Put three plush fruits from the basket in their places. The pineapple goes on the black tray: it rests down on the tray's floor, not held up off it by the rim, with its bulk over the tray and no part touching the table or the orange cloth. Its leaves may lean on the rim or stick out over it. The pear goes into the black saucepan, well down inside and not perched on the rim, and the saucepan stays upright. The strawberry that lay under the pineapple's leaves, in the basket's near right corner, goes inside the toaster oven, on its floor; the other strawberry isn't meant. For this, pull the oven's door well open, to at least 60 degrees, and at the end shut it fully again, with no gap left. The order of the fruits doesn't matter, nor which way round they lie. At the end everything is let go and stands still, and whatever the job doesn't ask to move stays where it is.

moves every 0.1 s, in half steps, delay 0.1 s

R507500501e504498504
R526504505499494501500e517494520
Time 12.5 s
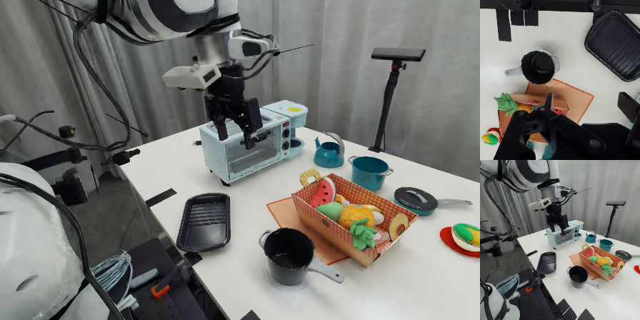C530 R492561372506600496434507575088e406468291

R554508511500486503500e537486539
R594516516499478504500e564480563
R632526517500472506500e594478584
R661542515499466507500e624480596
R684558509499462507500e650488602
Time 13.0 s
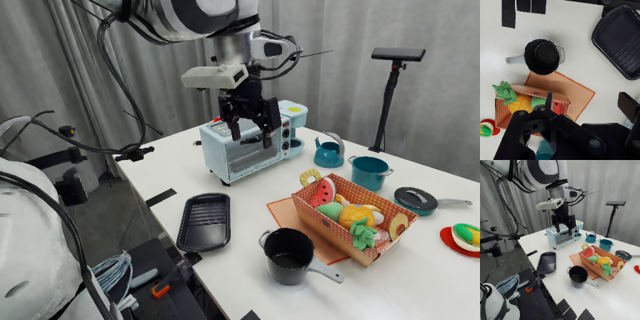C530 R503563373505600497426506567088e414466297

R699574499499460507500e669500598
R708588488500460508500e682516588
R705598474500460508500e685530574
R696602462501462507500e677542559
R679602454501464504500e662550543
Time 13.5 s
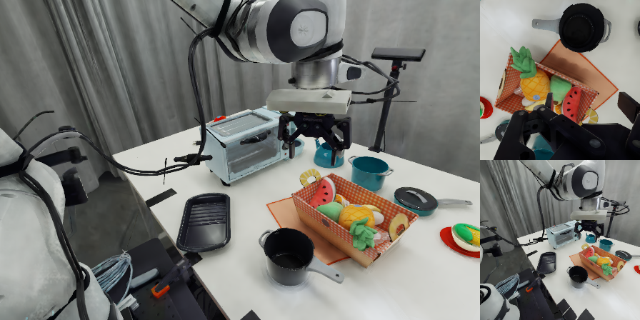C530 R536576369501600498412502548088e440467311

R654592454501468501500e640552525
R621576465503474500500e612546511
R583550481503480500500e576536505
R549524495501488499500e542522502
R526504505500492497500
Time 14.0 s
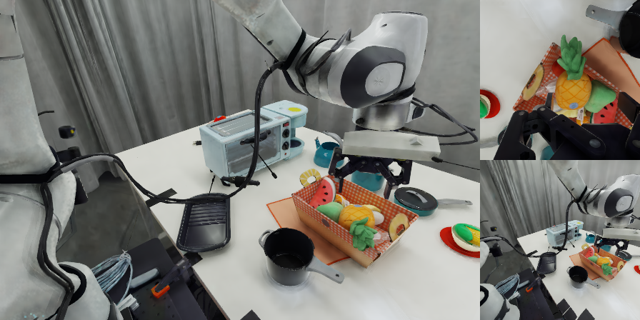C530 R561593360498600499406498533088e462474316

R513494507500494497500
R507492504
R506494500
R504496496
R504498496
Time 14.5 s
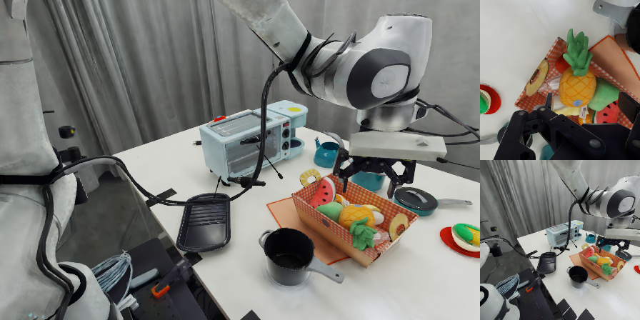C530 R562593361499600500405499531088e464475316

R501498496
hold
hold
hold
hold
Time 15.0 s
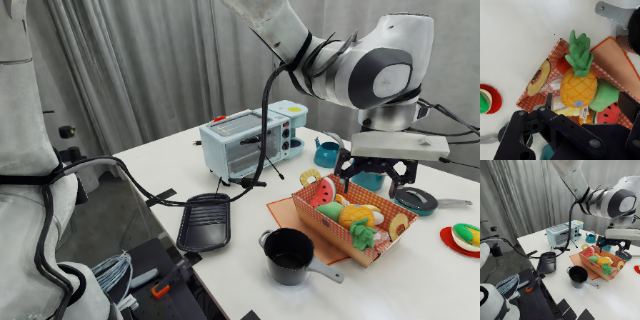C530 R562593361499600499405499530088e465475316

R496520490500500500483
R491540480500500500483
R486560472501498499486
R481574468
R484558476
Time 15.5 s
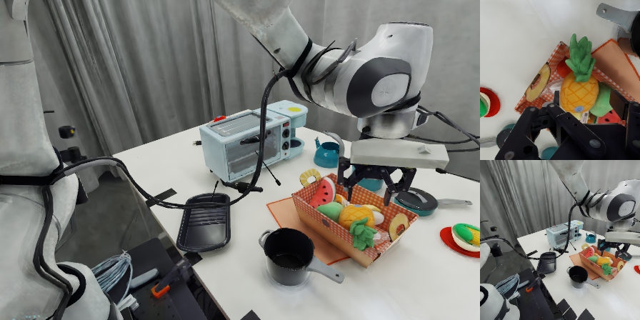C530 R562597359499600500405499530071e465476316

R487554482
R493548487
R494548489
R496538490
R497534492
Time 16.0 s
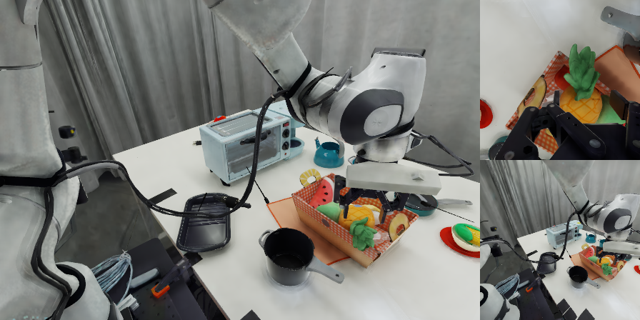C530 R560607356499600500404499529071e468477316

R499530493
R499528493
R499528493
R499528493
R499528493
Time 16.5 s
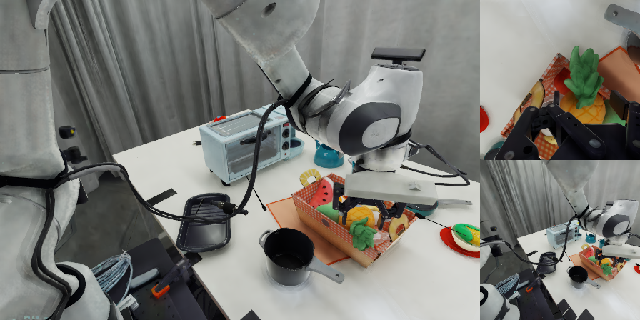C530 R560610356499600500404499529071e470479316

R499528493
R499522493
R497516494
R497512494
R497508494
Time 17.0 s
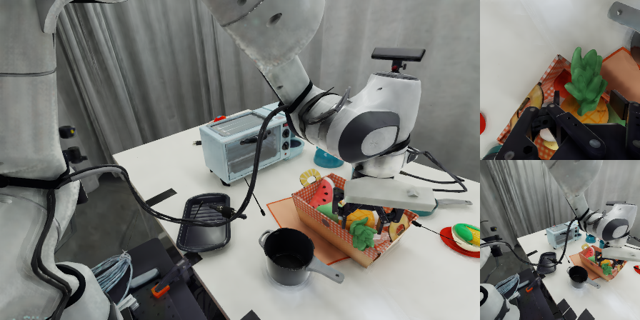C530 R560613356499600500404499529071e472480316

R497508494
R497508494
R497506494
R497504497
hold
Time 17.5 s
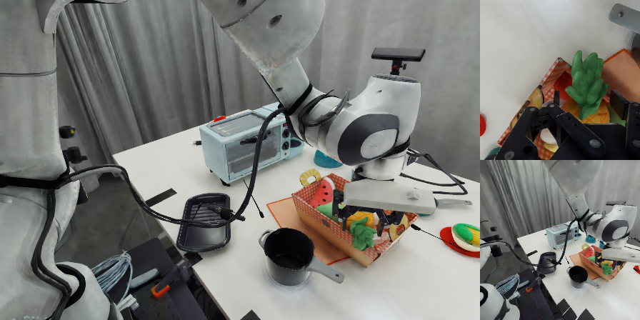C530 R560614355499600500404499529071e472480316

hold
hold
hold
hold
hold
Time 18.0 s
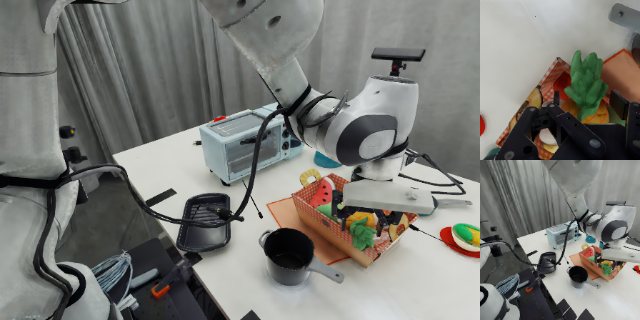C530 R559615355500600500404500529071e472480317

hold
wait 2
R500496500500500500460
R500492500500500500460
R500492500500500500460
R500490500500500500460
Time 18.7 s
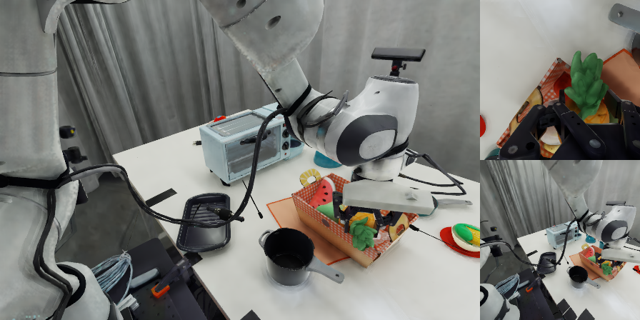C530 R560614355500600500404500530048e471480317

R499490499499500501460
R499490499499500501461
R496492499499500501471
R496492499499500501476
R496492499499500501478
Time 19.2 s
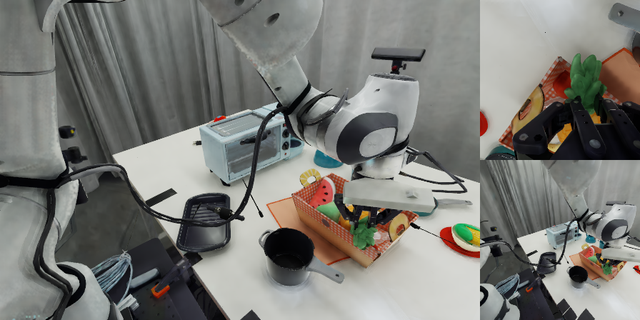C530 R560614355500600500405500530021e471480317

R496492499499500501479
R496492499499500501479
R497494497
R497494497
R494496497
R494498497
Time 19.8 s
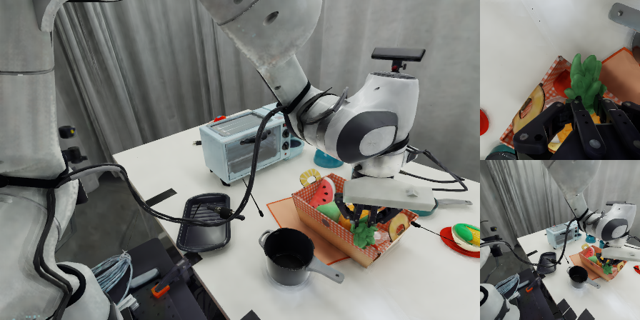C530 R560613356501600500405501530020e471479317

R496498499
hold
hold
hold
R500478500
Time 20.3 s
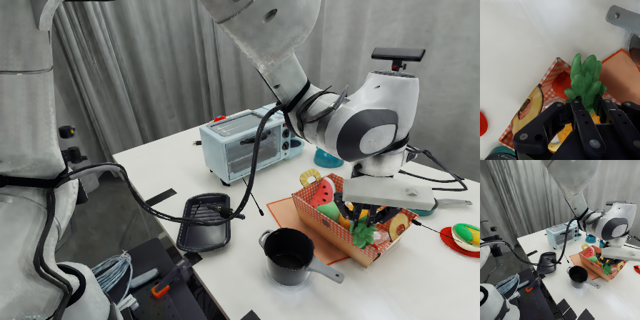C530 R559613355500600499405500530020e470479316

R501456501
R501418501
R503390503
R492364506
R479352510
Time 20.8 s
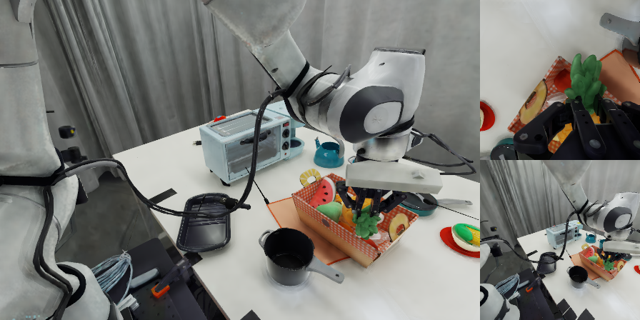C530 R560602354500600498405500530020e465476315

R451384519507496501490
R425424525510492501490
R408460528513488501490
R421488521510488501490
R418502518511488500490
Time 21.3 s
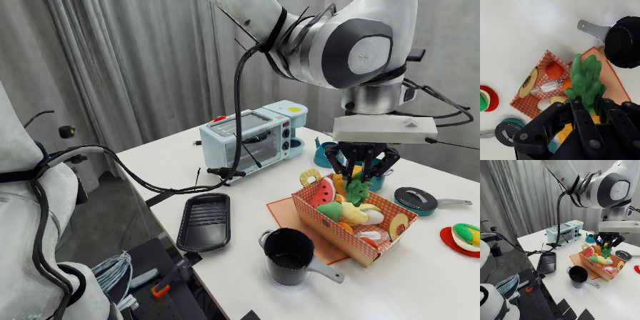C530 R549582358500600500404500527020e449469312

R417508519511488500490
R410510524514488497490
R430508521513490496490
R428506522513490493490
R425506522514488491490
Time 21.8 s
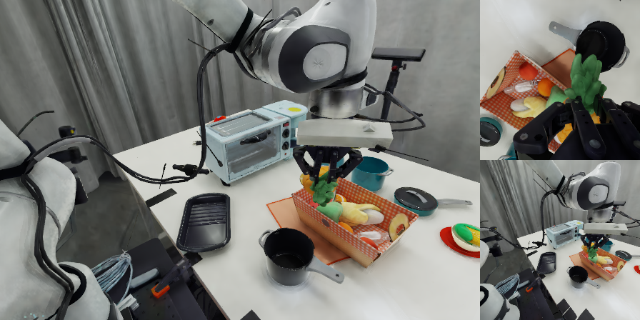C530 R533584360497600502403496522020e438466310

R417506525514488491490
R432504521513490493490
R430504521513490493490
R428504522514488491490
R420504525514488491490
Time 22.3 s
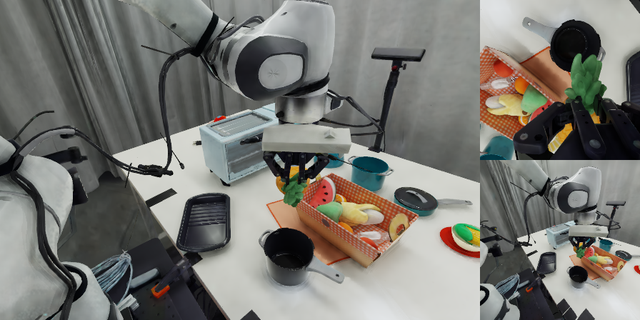C530 R520585363496600506402495517020e428465308

R437504522513490490490
R434502522513490490490
R431502522513490490490
R422502525514488491490
R438500521513490490490
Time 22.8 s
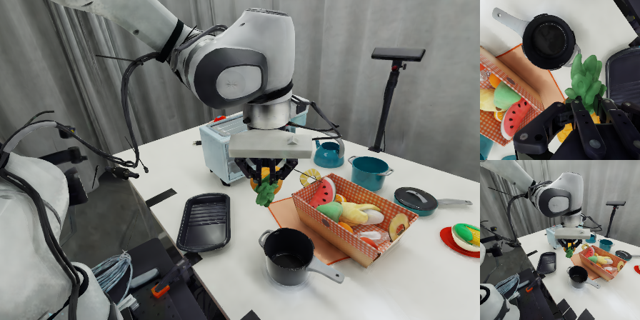C530 R503587367496599510401495511020e417465303

R437500522513490490490
R434500522513490490490
R424502524515490490490
R441502520513492490490
R439504519513492490490
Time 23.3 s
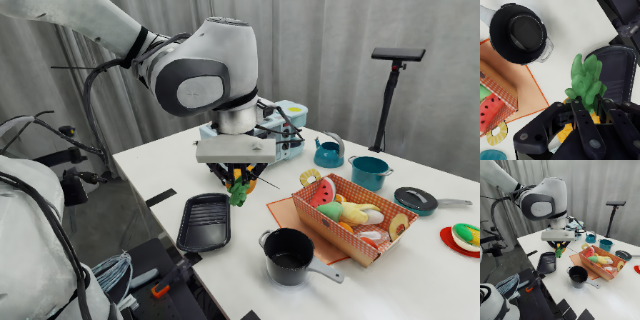C530 R487588370495599514400494505020e407467297

R437508522513492490490
R427512526514490489490
R444510523513492490490
R444518520513492490490
R446528520515492490490
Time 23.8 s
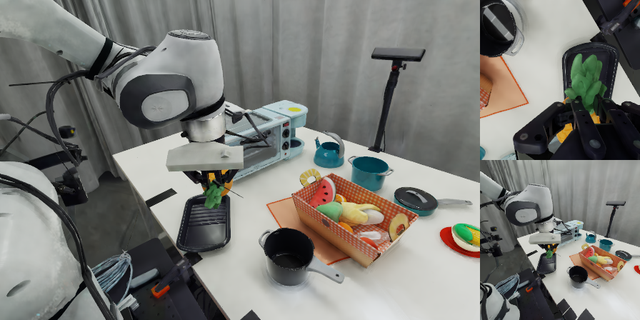C530 R474590373495598517400495499020e401470291

R441536523515492490490
R454532519513492490490e491506483
R470536516510494490490e504498504
R489536514508496491490
R499538513507498493490
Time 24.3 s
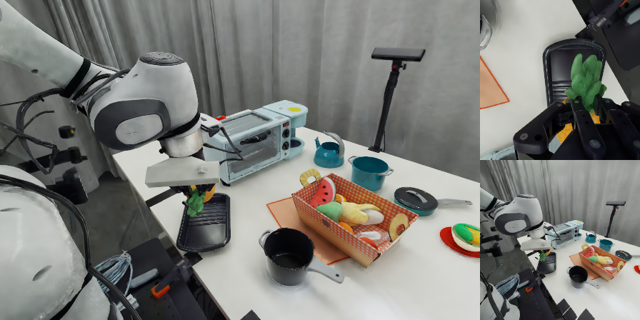C530 R463597375496598521400497496020e400471286

R502538513506498494490
R502538513504498496490
R503534511503498494490
R504532510503498494490
R507528507503498494490
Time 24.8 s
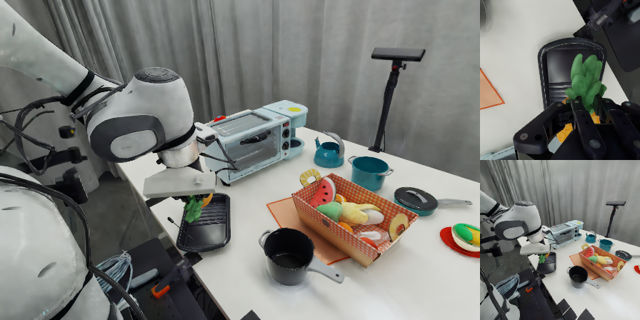C530 R460602376496597523400497495020e403469290

R509528506503498494490
R510526504
R511522503
R511516503
R513512504
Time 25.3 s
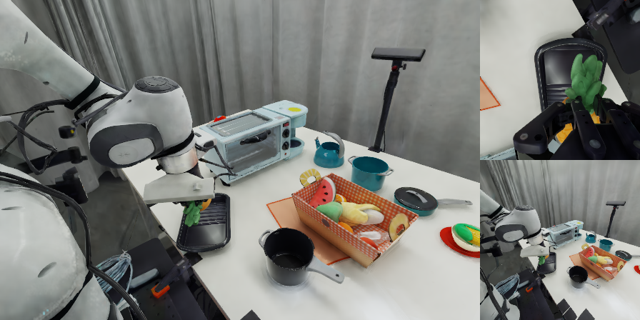C530 R459606376496597523400497495020e405468294

R513508504
R514506505503500494490
R514506505503500494490
R511506503
R510504501
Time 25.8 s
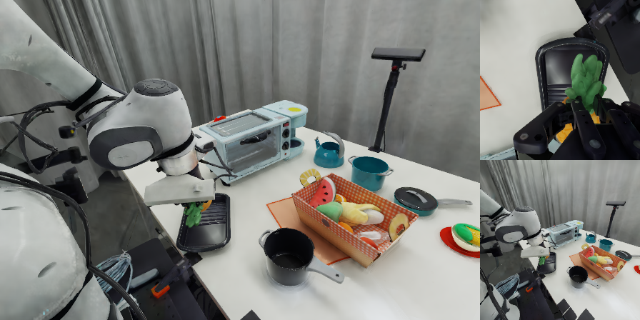C530 R460607377498597524400499495020e406468295

R507502501
R506498503
R503496503
R501496504
R501496504
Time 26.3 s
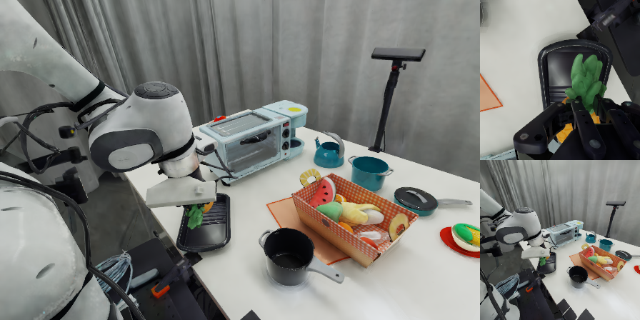C530 R461608376499597523400500494020e407467296

R501494504
R501494504
R500496503
hold
hold
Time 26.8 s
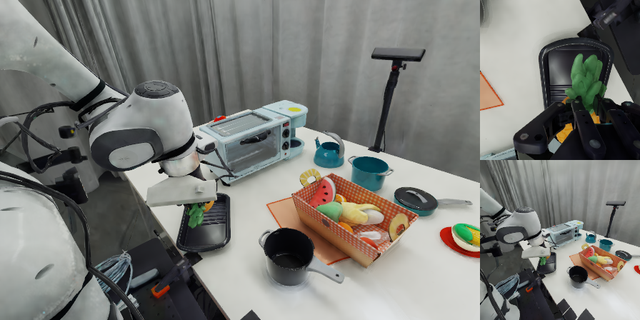C530 R461607377499597524400500495020e407467297

hold
R500522500500498500490
R501546501500496500490
R501544501
R497558503
R497560506
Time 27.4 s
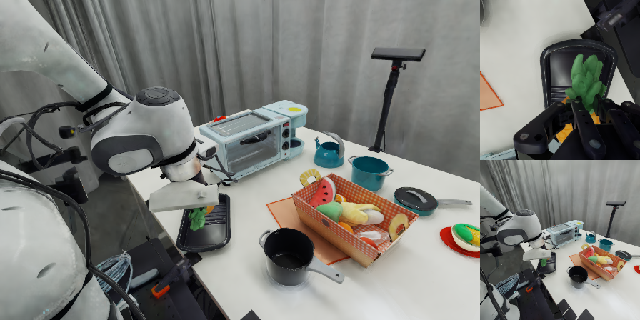C530 R462610376499597525400501493019e411466300

R497560509497498503490
R497550506
R499544504
R500538503
R500534503
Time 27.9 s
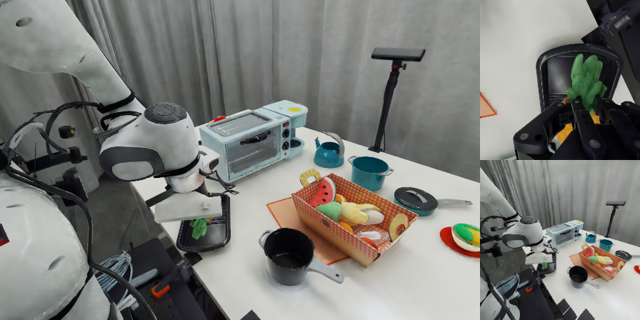C530 R462618377498597525400499493019e422465310

R500534503
R500532503
R500532500
R501532499
R501526499
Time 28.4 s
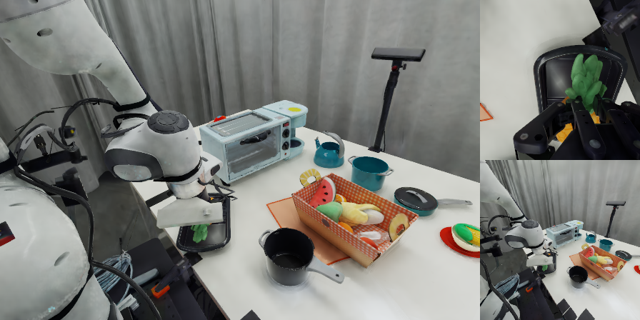C530 R461622377497597525400499492019e427466317

R503520497
R503516497
R503512497
R501510496
R501508496
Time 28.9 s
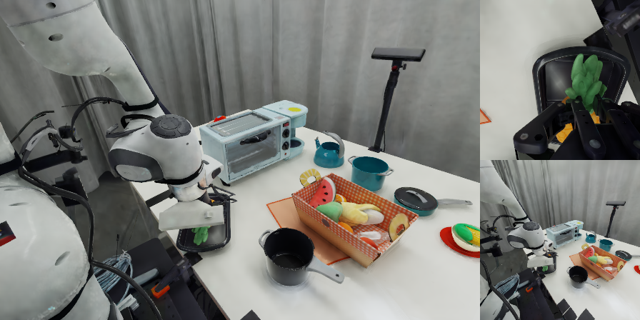C530 R461624378497597525400499492019e430467320

R500508494
R500506497
hold
hold
hold
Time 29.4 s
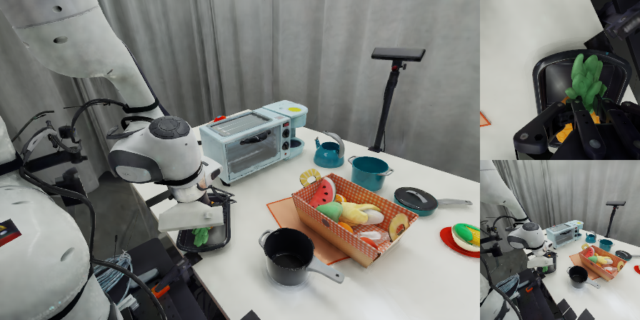C530 R461625377498597523400500492019e431467321

hold
hold
hold
R500498500500500500540
R500498500500500500540
R500498500500500500540
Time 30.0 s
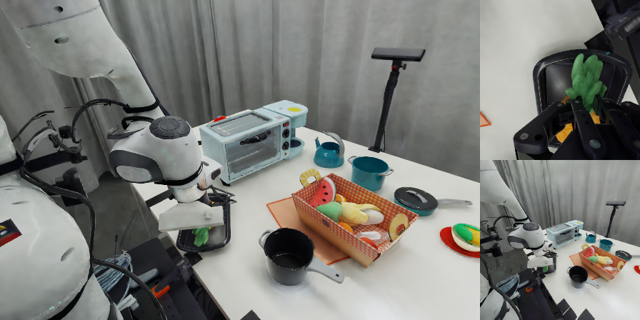C530 R462625377498597523400500492024e431467322

R500498500500500500540
R500498500500500500540
R500498500500500500533
R500498500500500500523
R500498500500500500513
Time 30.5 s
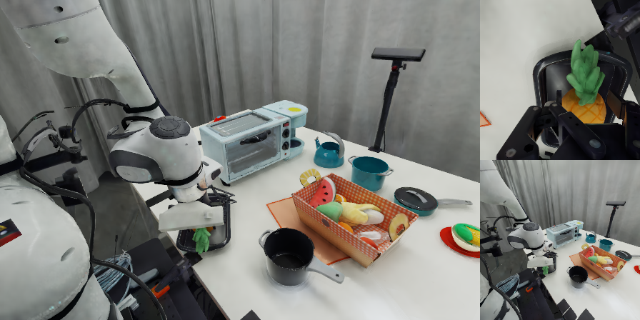C530 R462625377498597523400500492070e431467322

hold
hold
hold
hold
hold
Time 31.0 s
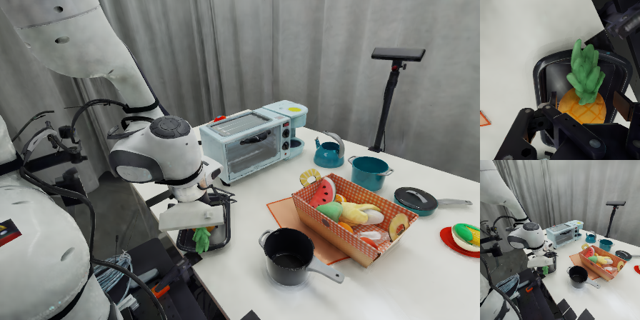C530 R462625377498597523400500492079e431467321

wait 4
R499500496
R499482496
R499466496
R497436497
R494414494
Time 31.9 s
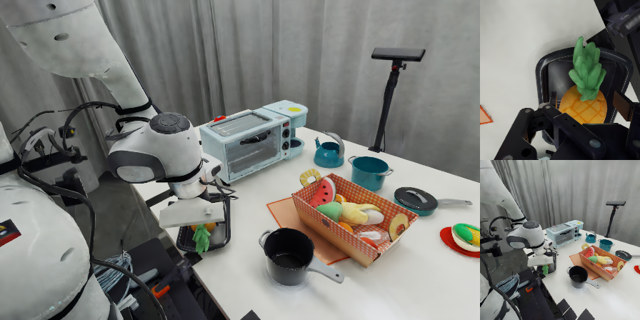C530 R462623378499597522400501492079e428467318

R493384490
R496364484
R498392482
R500430477
R497472475
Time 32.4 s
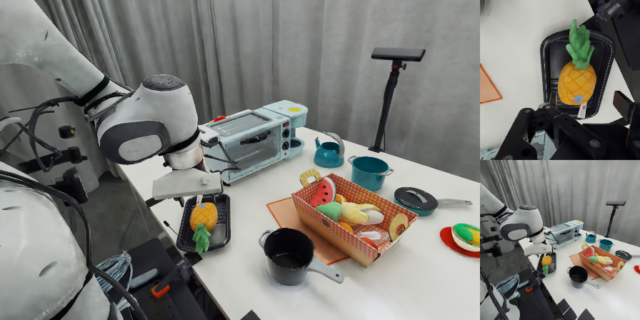C530 R462604380498597524400500492079e409467297

R494496480
R494506486
R494508492
R497504497
hold
